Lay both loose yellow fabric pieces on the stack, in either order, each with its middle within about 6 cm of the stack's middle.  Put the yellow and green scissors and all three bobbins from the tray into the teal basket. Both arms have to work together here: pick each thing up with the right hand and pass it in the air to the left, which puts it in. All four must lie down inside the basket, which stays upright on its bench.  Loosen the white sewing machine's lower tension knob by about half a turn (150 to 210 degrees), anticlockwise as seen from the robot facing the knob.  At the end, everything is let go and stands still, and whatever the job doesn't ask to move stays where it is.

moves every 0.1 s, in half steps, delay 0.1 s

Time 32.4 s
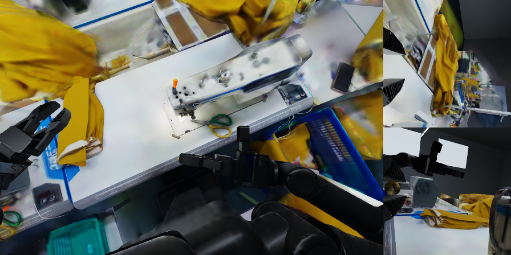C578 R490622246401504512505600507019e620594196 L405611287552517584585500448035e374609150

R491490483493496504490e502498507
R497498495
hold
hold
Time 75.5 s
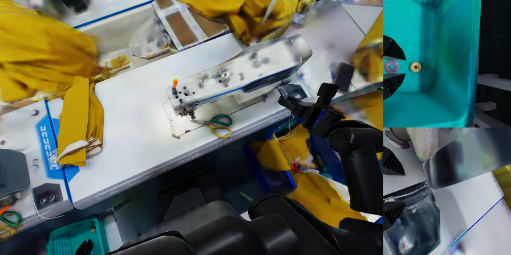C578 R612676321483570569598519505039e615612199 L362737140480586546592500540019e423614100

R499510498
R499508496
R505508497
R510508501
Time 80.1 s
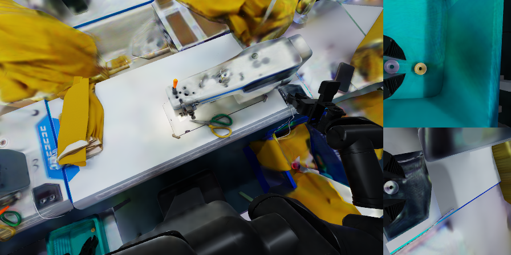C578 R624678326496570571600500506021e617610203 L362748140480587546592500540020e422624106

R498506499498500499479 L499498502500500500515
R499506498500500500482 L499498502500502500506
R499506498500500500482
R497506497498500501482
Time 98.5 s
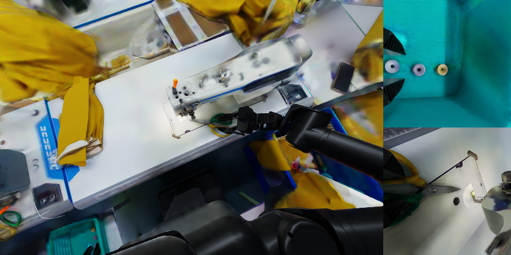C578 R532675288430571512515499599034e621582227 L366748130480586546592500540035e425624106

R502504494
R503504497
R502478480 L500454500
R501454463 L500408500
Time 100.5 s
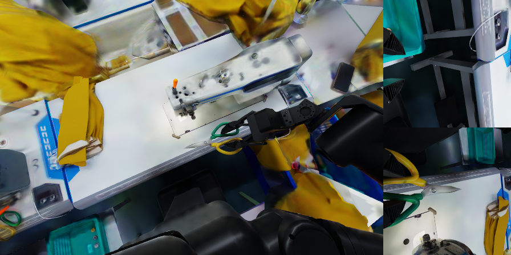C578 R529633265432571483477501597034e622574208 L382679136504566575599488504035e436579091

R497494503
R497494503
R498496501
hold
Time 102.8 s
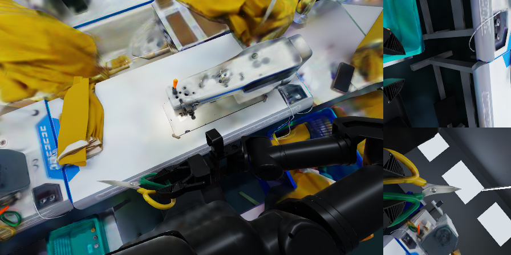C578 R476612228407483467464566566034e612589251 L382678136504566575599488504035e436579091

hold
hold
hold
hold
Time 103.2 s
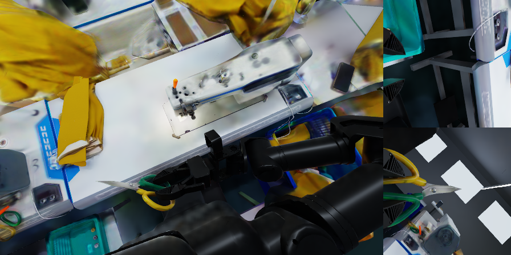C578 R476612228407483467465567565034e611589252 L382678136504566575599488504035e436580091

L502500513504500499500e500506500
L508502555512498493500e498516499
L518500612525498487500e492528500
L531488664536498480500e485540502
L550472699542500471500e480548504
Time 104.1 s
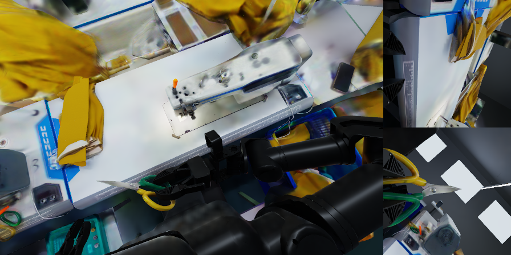C578 R476613228407483467465567565034e611589251 L400665195521522595588454491035e430593093

L660328668545530449500e469560520
L667318624540536452500e470554522
L663316581534540456500e470548522
L650328542528540465500e475540521
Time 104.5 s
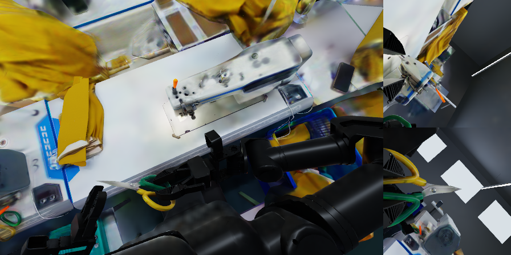C578 R476613228407483467465567565034e611589251 L436626228545479587556431454035e423605097

L626352512523536474500e480532519
L594388495519528481500e483524516
L557434492512518489500e488516511
L522474496503508497500e496508505
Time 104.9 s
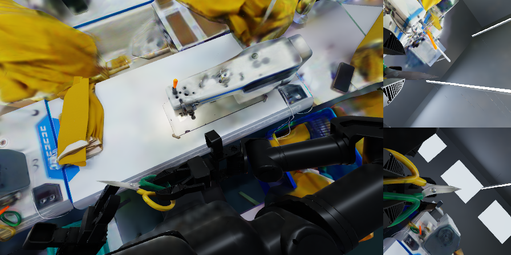C578 R476613228407483467465567565034e611589251 L455604229557462573535431436035e419610100

L504494501
hold
hold
hold
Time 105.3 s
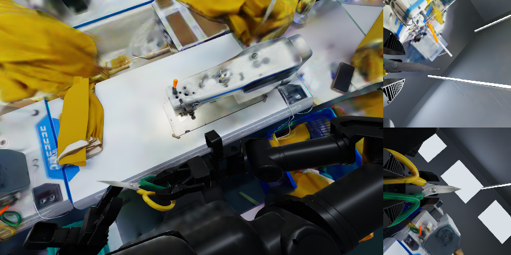C578 R476613228407483467465567565034e611589251 L457602229558461571534432435035e419611101

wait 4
L507496511
L513490519
L513490512
L512492508
L514494510
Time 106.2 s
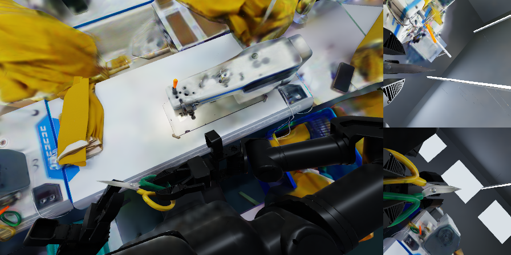C578 R476613228407483467465567565034e611589251 L459601232558461572534431436035e418614102

L514492510
L510494507
L509496505
L508496507
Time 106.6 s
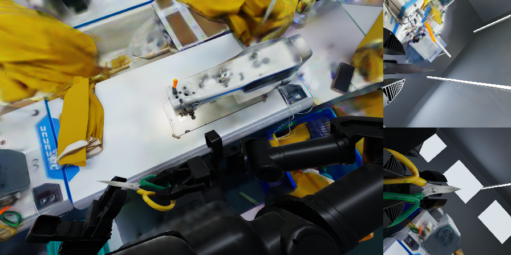C578 R476613228407483467465567565034e611589251 L460600234558461572534431436035e417617104

L508496507
L508496507
L507498504500500500464
L504498499500500500464
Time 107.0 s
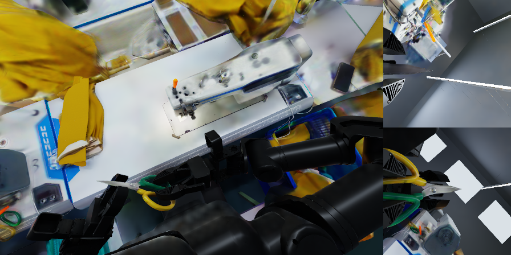C578 R476613228407483467465567565034e611589251 L461599235558461572534432436031e416619105

L502500499500500500473e489494501
L500502500500500500479e489494503
L500502500500500500479
L500502500500500500479
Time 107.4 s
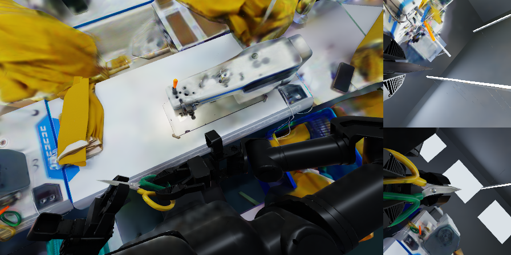C578 R476613228407483467465567565034e611589251 L462599235558461572534432435022e415618106

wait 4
R500500500500500500517
R500500500500500500517
R500500500500500500515
R499500502500500500507
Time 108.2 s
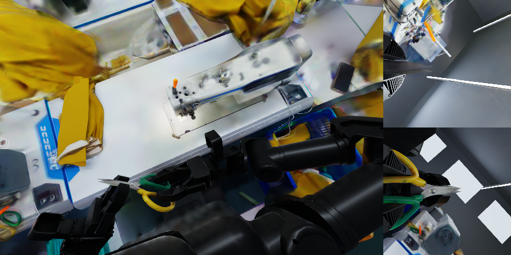C578 R476612228407483467465567565048e611589251 L462599235558461572534432435021e415618106

hold
hold
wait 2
R516484515
R535468528
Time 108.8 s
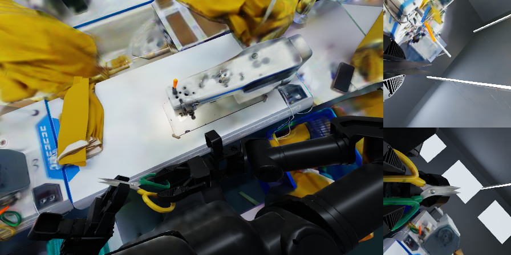C578 R477612228407483467465568564049e613589249 L462599235558461572534432435020e415618106

R524472524
R505488510
hold
hold
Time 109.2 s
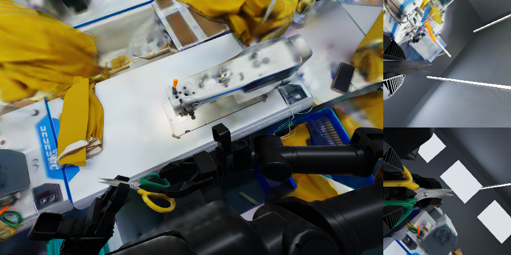C578 R480609231407483467465567565049e617588240 L462599235558461572534432435020e415618106

hold
R500500506500502500500e501500498
R502504521498510499500e504502489
R506512548496522499500e511506472
R512522569492532498500e514512454
R522526586490542499500e516516442
R531530597487548500500e515522429
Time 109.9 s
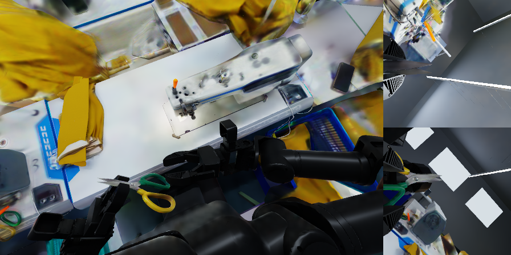C578 R483611245402483489480570569049e619591231 L462599235558461572534432435020e415618106

R544536603483554501500e512530420
R553540606480558504500e506538412
R562546598477560508500e499548408
R567552588472560508500e489554407
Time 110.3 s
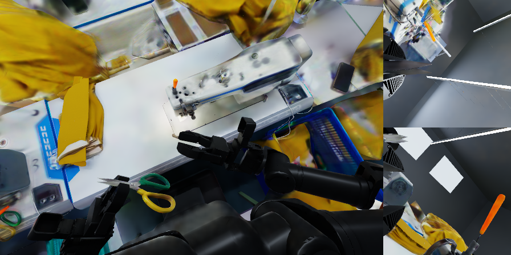C578 R492618264405481526502577564049e621596217 L462599235558461572534432435020e415618106

R569558574469558511500e480558408
R564560557468556515500e469566411
R552564541467552519500e458570418
R537562524466546521500e451570427
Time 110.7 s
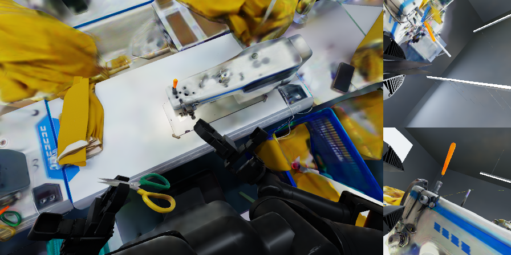C578 R507630281430484570518591538049e615610197 L462599235558461572534432435020e415618106

R522562509466540523500e447566435
R507556496468532524500e444560445
R493550489470526522500e445552454
R485542487473520521500e449546463
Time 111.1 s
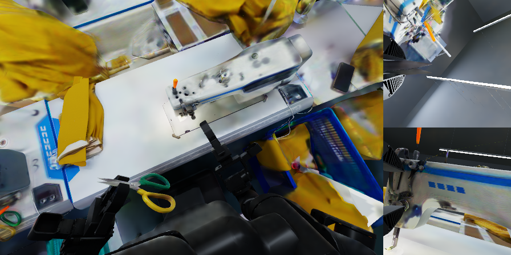C578 R510641282452493588510599513049e605622185 L462599235558461572534432435020e415618106

R481532486478514518500e456536474
R483522486484510512500e468526482
R486514490491506508500e478516489
R492506493e491508495
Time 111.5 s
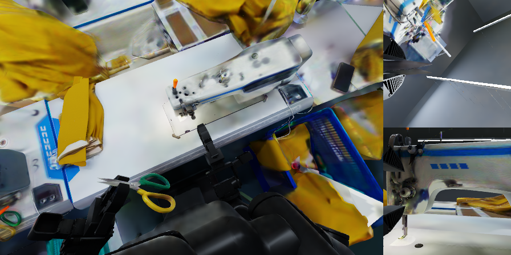C578 R508646280460499591501600502049e598628180 L462599235558461572534432435020e415618106

R497504497
R499504498
R499504498
R499502498
R499502498
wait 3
L496514499499500504490e501498498
L484550499495500511490e502490492
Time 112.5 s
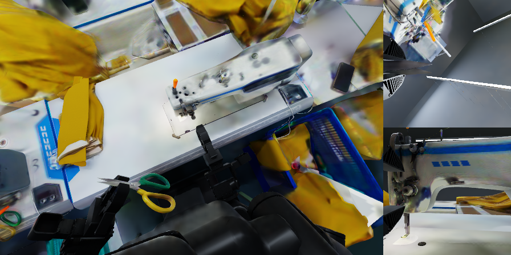C578 R507646280460500592500600500049e597629180 L462599235558461572534432435020e415617105

L464600495485498523490e509480486
L438646485475496534490e513468477
L407682463467496540490e516458474
L374704432457496543490e517452472
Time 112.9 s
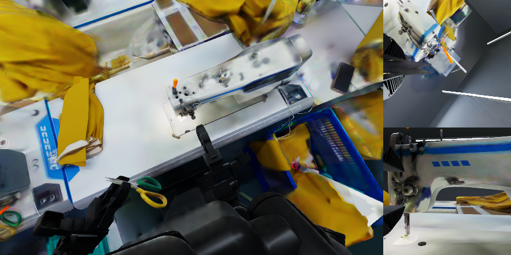C578 R507646280460500592500600500049e597629180 L451626231564486576550432445020e417612102

L346706396447494542490e520442470
L323690356440492538490e519436472
L312660317436490533490e518432474
L311618291435486528490e519428479
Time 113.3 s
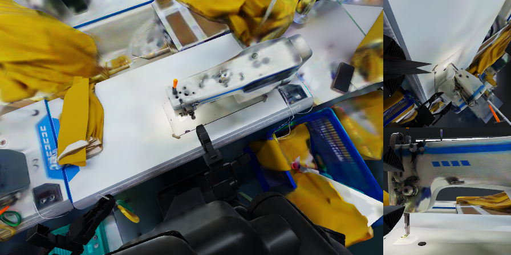C578 R507646280460500592500600500049e597629180 L423661208561528574567432470020e420602097

L322572282439482523490e518430482
L346530292447480517490e517436486
L376500318454480513490e513444491
L409486359465482510490e510456495
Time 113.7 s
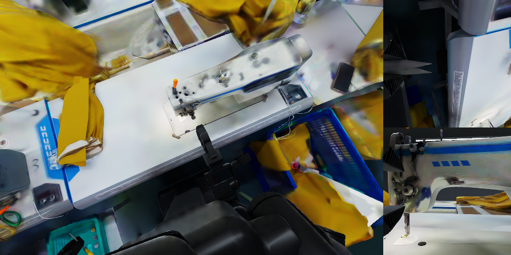C578 R507646280460500592500600500049e597629180 L387674162545567559579439509020e423588093

L446486417479488506490e507474498
L480494464491494501490e502490499
L495498490
L499500496
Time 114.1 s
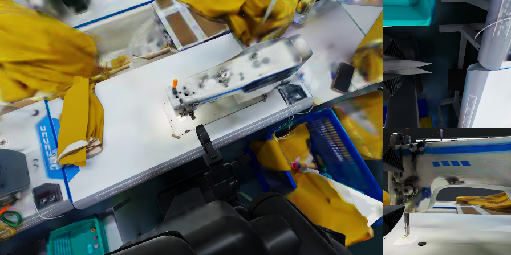C578 R507646280460500592500600500049e597629180 L380672152540573555580442518020e424584093

L499500496
L499500496
L499500496
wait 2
L493514496498498501490e498508501
L479552487492496506490e493530504
L463602478484492510490e483558509
L452642473479490514490e474582517
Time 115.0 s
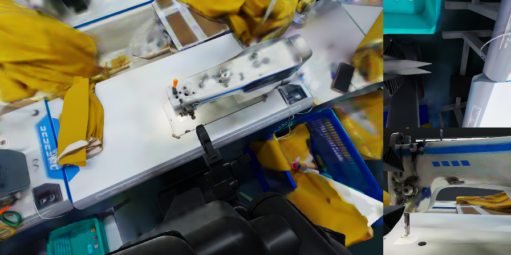C578 R507646280460500592500600500049e597629180 L376682148535579551581448525020e422591094

L445670467471490518490e468596528
L444682466464494520490e463602539
L441676467459500523490e456598549
L435654472459508525490e453588557
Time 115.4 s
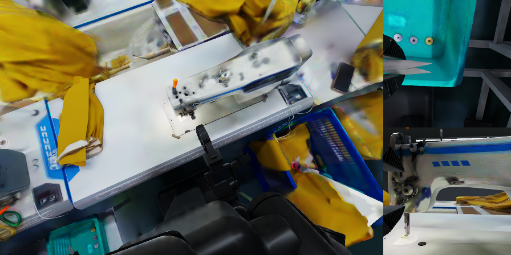C578 R507646280460500592500600500049e597629180 L365714139520592532586467539020e417606099

L432624475461512526490e457576560
L432592481468512524490e462560555
L441562486475512520490e469540545
L460532494483508514490e479522529
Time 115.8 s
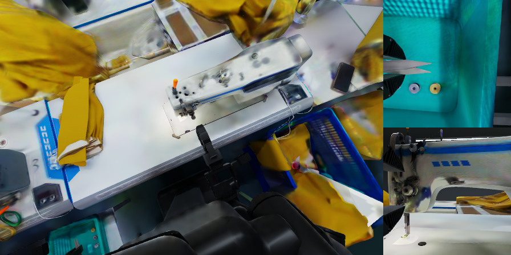C578 R507646280460500592500600500049e597629180 L349739131502600503593497537020e409620110

L482512503494504506490e490510514
L494502505
L496500501
L496500501
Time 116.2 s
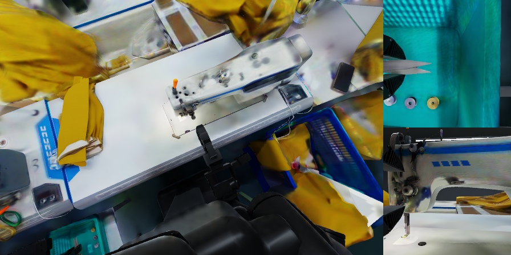C578 R507646280460500592500600500049e597629180 L347740131500600500594500535020e407622113

L497500503
L497500503
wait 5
R496502505500500500482 L500508500
R493502510500500500482 L500514500
R491502514500500500486 L501518498
R492500512500500500495 L501514498
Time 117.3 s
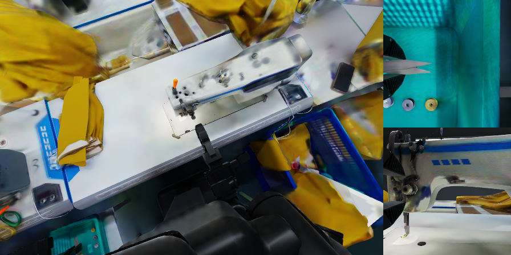C578 R506647281460500592500600500033e596630181 L347742132499600500594500535020e407623114

R494500513 L501512498
R496500513 L501512498
R496500513 L501512498
R498498514 L502512499
